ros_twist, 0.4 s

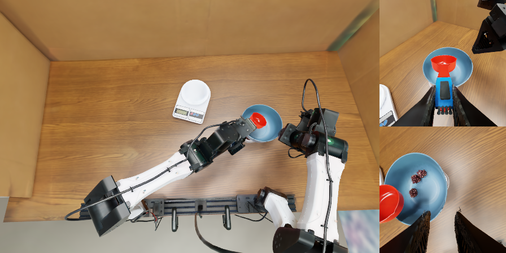R 237 -324 198, 41 -2 -91, -47 -86 -20, 31. L 251 -159 239, 49 -73 -47, -84 -54 -4, 20. Camera 31 26 908, 34 0 -94, -4 -100 -2

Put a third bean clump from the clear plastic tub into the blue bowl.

right_twist: {linear: {x: 0.001, y: 0.002, z: -0.001}, angular: {x: 0.01, y: 0.00, z: 0.01}}
right_gripper: {position: 0.032}
left_twist: {linear: {x: -0.002, y: -0.016, z: -0.001}, angular: {x: 0.00, y: 0.05, z: -0.03}}
left_gripper: {position: 0.008}
